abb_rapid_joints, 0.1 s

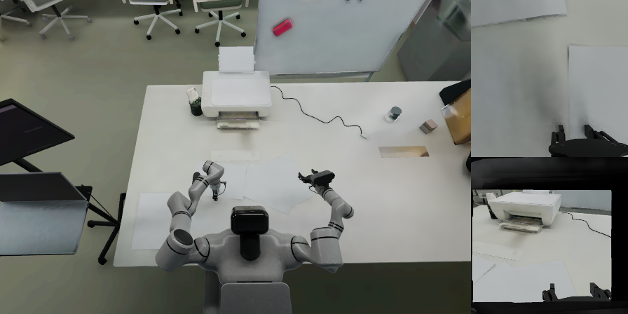R joints 0 122 -56 -95 -128 -66 126, 423 -326 148, 77 21 -60, 26 -96 0, 66. L joints -53 -115 103 50 145 83 -297, 362 146 21, -1 0 -100, 99 -13 -1, 40. Camera -145 46 1392, 48 0 -88, -2 -100 0
T_ROB_R: MoveAbsJ [-0.5,121.9,-56.1,-95.0,-127.6,-65.7,125.9], vmax, fine, tool0;
T_ROB_R: g_MoveTo 65.6;
T_ROB_L: MoveAbsJ [-53.0,-115.5,103.1,49.7,145.4,83.5,-297.4], vmax, fine, tool0;
T_ROB_L: g_MoveTo 39.8;

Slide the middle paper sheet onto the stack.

T_ROB_L: MoveAbsJ [-53.0,-115.9,103.4,48.6,145.7,82.3,-297.2], vmax, fine, tool0;
T_ROB_L: g_MoveTo 40.0;
